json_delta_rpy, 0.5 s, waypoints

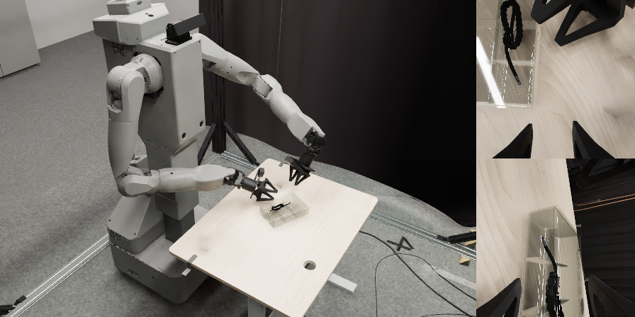R 489 102 57, 91 30 -30, 36 -16 92, 59. L 538 203 89, -22 -48 -85, -91 42 -1, 34. Camera 1215 -1293 1323, -45 69 -56, 84 55 0

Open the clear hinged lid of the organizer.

{"right": {"position": {"x": 23.9, "y": -7.3, "z": 3.5}, "rotation": {"roll": 0.0, "pitch": 0.0, "yaw": -1.1}, "grip": 0.66}, "left": {"position": {"x": -1.3, "y": -0.8, "z": -1.7}, "rotation": {"roll": 0.1, "pitch": -0.1, "yaw": 0.1}, "grip": 0.39}}
